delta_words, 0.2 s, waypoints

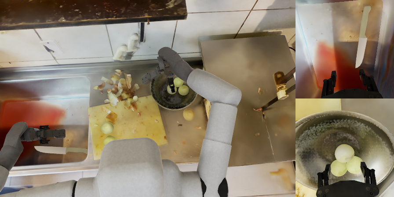R 126 1118 509, 16 99 1, -23 3 97, 71. L -524 1193 254, -1 98 20, 6 20 -98, 55. Camera 1476, 0 93 36, 100 0 0

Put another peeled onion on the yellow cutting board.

R right 4 down 20 near 1 tipaway 0 open 2 L right 0 tipaway 0 open 1
